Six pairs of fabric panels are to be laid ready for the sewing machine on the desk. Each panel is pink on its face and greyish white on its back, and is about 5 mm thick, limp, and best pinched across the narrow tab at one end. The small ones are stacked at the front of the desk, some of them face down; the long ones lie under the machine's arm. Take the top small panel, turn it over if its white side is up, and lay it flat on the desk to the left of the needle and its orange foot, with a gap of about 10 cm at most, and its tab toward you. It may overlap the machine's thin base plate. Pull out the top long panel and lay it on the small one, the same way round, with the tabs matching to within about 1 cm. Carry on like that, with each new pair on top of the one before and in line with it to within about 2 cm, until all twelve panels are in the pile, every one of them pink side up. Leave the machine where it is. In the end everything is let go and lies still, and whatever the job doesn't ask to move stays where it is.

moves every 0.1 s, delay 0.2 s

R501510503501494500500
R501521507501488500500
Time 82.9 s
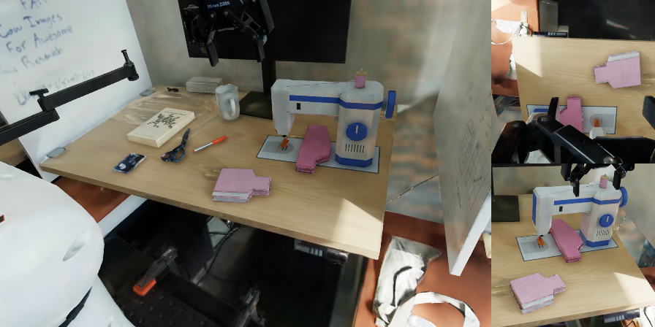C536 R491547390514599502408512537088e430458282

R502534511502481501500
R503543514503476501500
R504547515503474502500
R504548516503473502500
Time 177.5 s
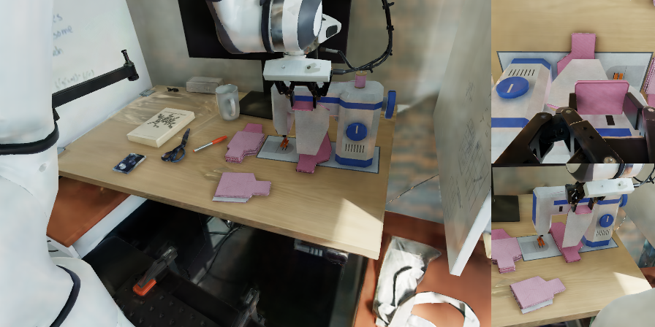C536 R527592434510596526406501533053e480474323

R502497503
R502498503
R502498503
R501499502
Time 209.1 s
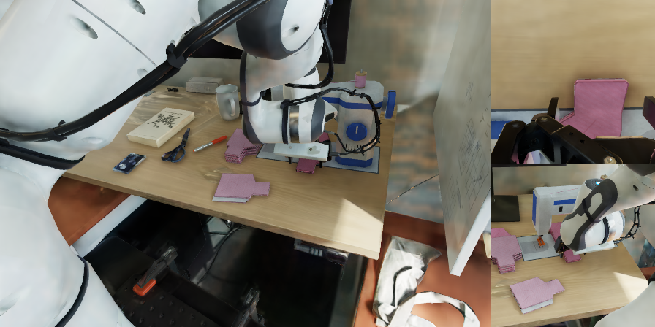C536 R530646440508597524406500534088e494508346

R500498499500500500494
R500498499500500500494
R500498499500500500488
R500498499500500500492
R500499499500500500488
R499499498499500500494
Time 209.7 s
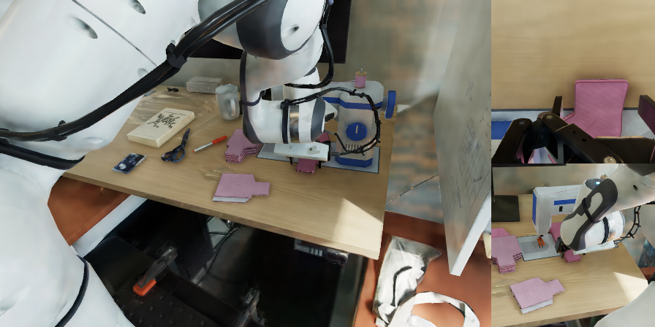C536 R530646440508597524406500534077e494508346

R499500498499500500462
R499500499500500500467
R499500499500500500470
R499500499500500500480
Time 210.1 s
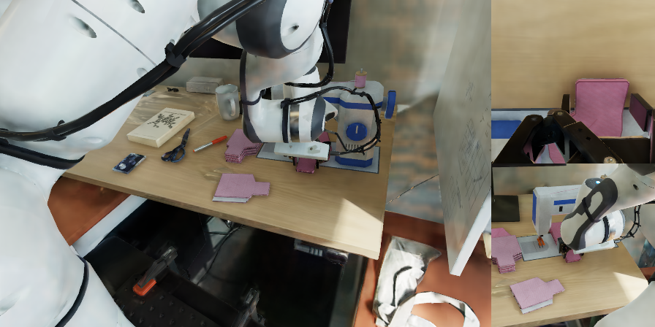C536 R530646439509597523406500534055e494507346

R498501499500500500483
R498501499500500500483
R499500499500500500483
R499500499
R498495498
R498490498
R498476497
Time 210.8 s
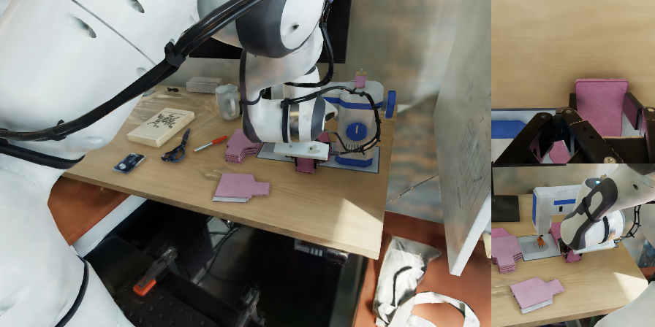C536 R530646439508597523406500534053e493506346

R499463496
R499447493
R498437490
R497430488
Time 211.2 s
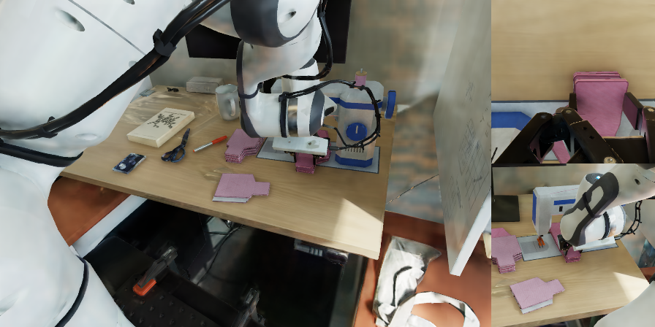C536 R529638439508597524406500534053e492501343

R496427486
R496427485
R496428485
R497430485
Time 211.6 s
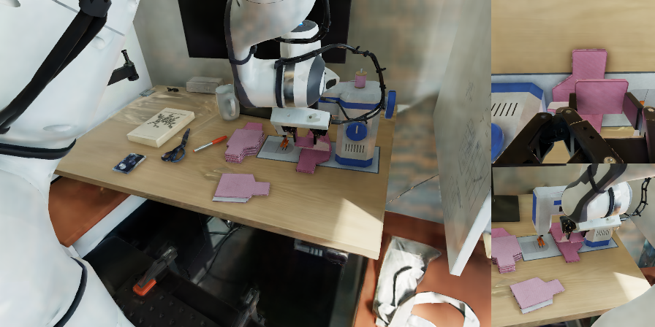C536 R529620438508597524406499534053e488490337

R497431486
R498439488
R499445489
R501464492
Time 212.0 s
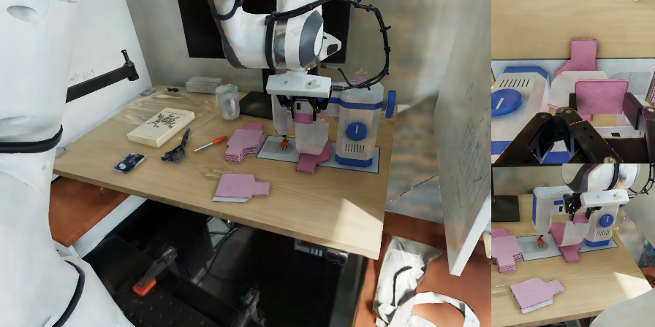C536 R528597435508597524406499534053e481477328

R502480494
R503492497
R503498499
R504498501
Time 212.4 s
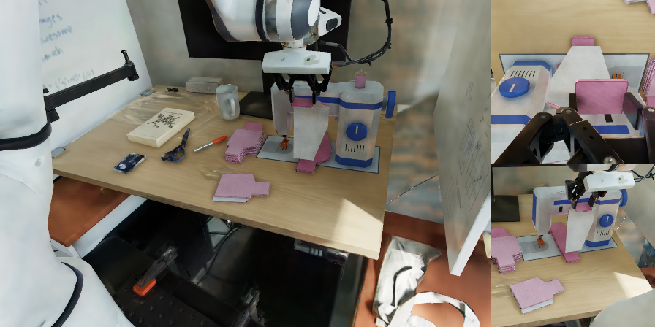C536 R527589433509597523406500534053e476472324

R505497502
R505496503
R504496503
R503497504
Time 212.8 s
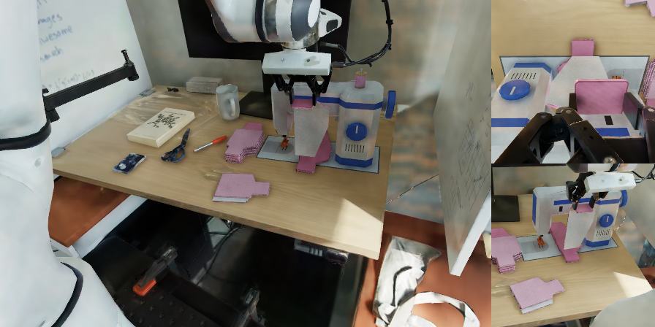C536 R527589432508597522406500534053e476472324

R502497504
R501499503
R501500502
hold
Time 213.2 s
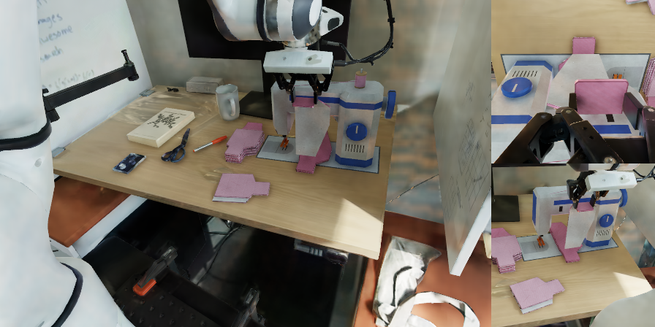C536 R528588433509597523406500534053e476472324

hold
hold
hold
hold
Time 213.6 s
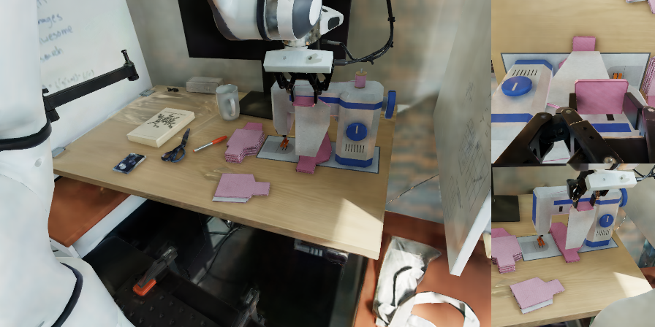C536 R528588433509597523406500534053e476472324

hold
hold
hold
hold
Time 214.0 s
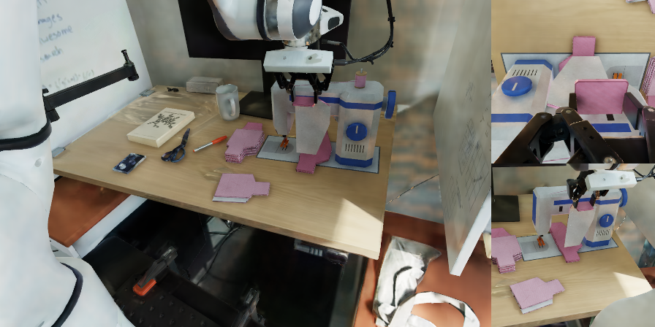C536 R528588433509597523406500534053e476472324

hold
hold
hold
hold
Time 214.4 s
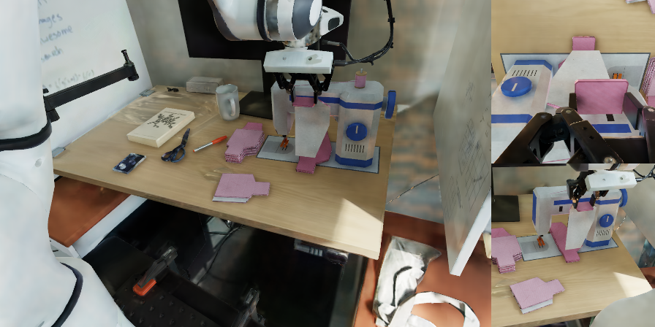C536 R528588433508597523406500534053e476472324

hold
hold
hold
hold
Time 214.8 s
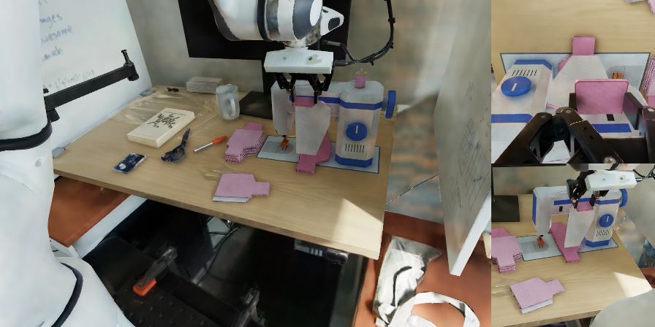C536 R528588433508597523406500534053e476472324

hold
hold
hold
R486500505
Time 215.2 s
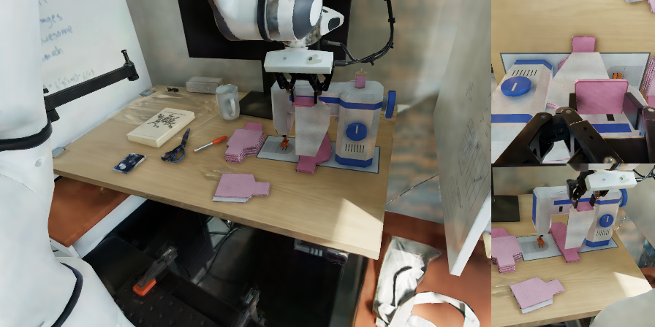C536 R528588433508597523406500534053e476472324

R472499511501500499490
R468499512
R462499512502502499490
R460499511503503498490
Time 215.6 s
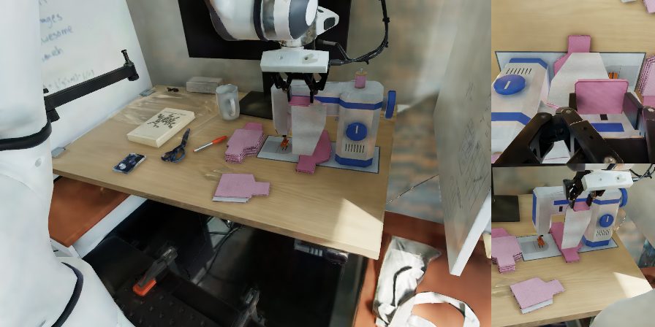C536 R522589436507597524405499532053e475472325

R457498509503503498490
R466497504502503497490
R466495504502503497490
R465495505502503496490
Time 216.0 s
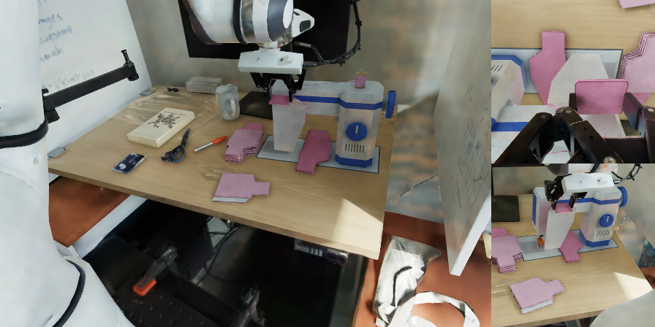C536 R511589442506596526405498531053e472472327

R461495506503503496490
R468496504502503496490
R467496504502503496490
R467496506503503496490
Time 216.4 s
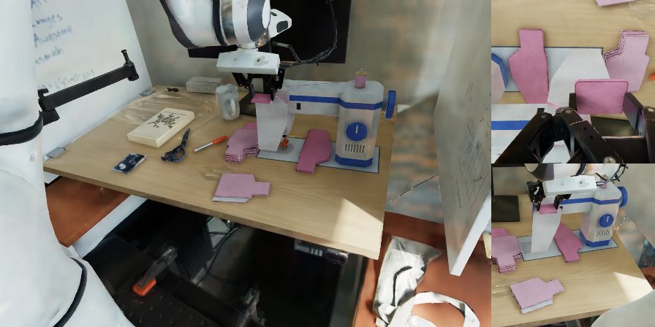C536 R498589446507596527405498531053e468471329

R462496508503503496490
R469497505503503497490
R471497511504503497490
R475497518505503496490
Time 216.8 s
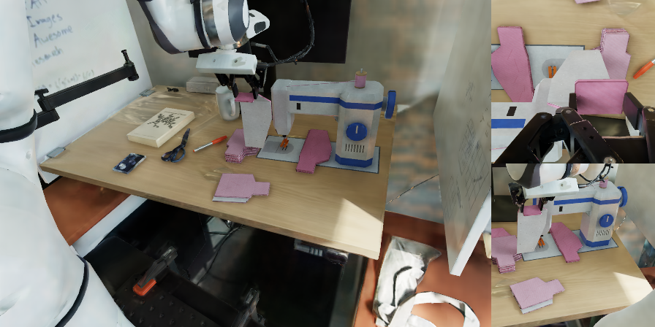C536 R486589451508595529405498531053e465470331

R474497525505503496490
R479498522504503497490
R488499532505502498490
R498502540506502498490
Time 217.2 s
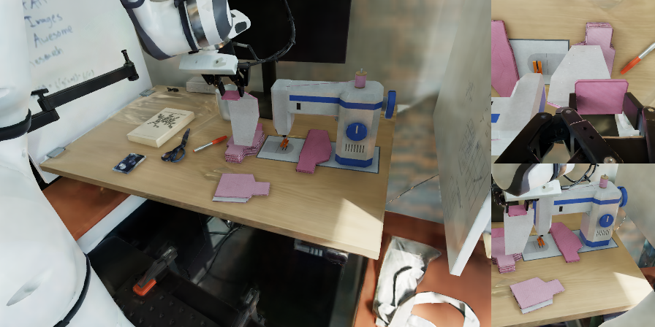C536 R478588456511594532405500532053e462471334

R504504548507502498490
R504506541506502499490
R508507543506502499490
R512506546507502499490
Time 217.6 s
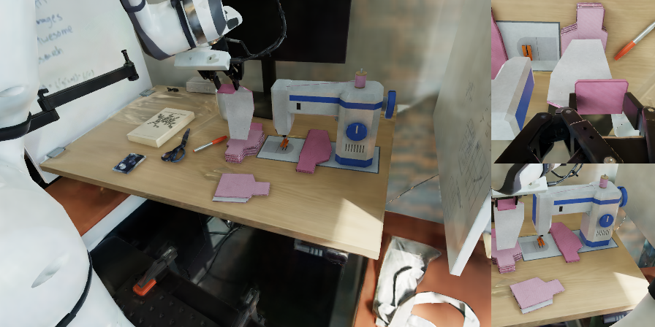C536 R477587465513593535405501532053e462474339

R516504550508502498490
R513504543507502499490
R513506544507502499490
R514507547507502499490
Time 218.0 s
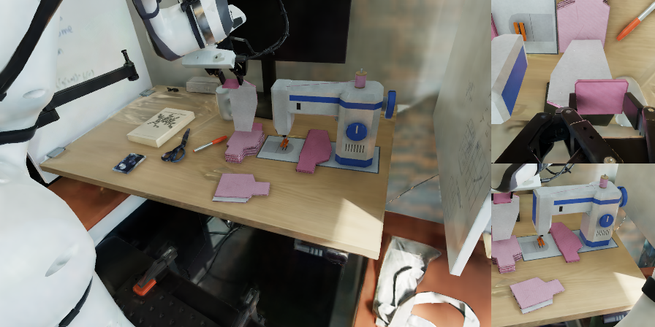C536 R481588477514591540405501532053e464481346

R516507551507502498490
R513507544506502498490
R514510545506501498490
R515512546506501498490
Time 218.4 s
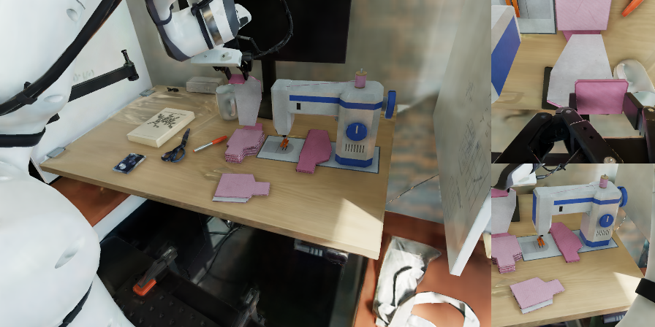C536 R484590489516589544405501533053e466489353

R518513550507501498490
R515511539505501498490
R505514514502500499490
R496516490498500500490
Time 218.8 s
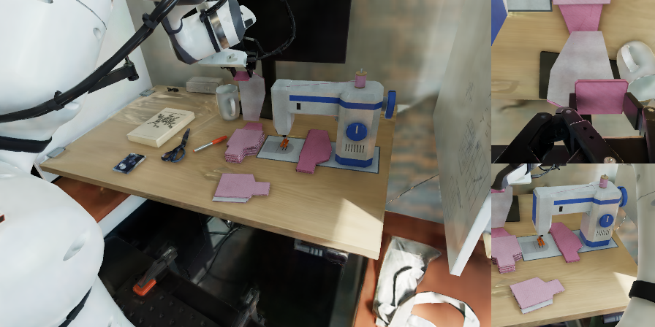C536 R488592500516586548406499534053e467497359

R492514478496500500490
R489516467495500501490
R487518459494500501490
R487518454494501501490
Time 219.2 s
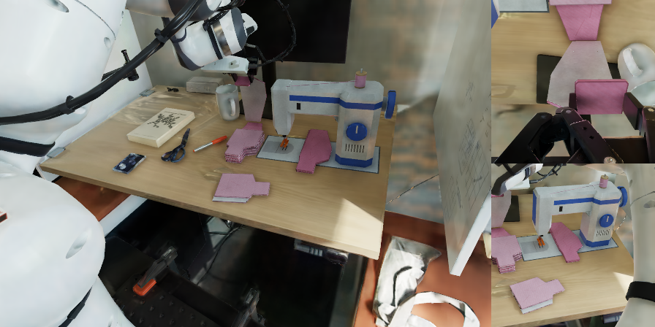C536 R487598499515587546406499533053e467500361

R488520452493501502490
R488522452493502502490
R488522454494502503490
R488525456494503503490
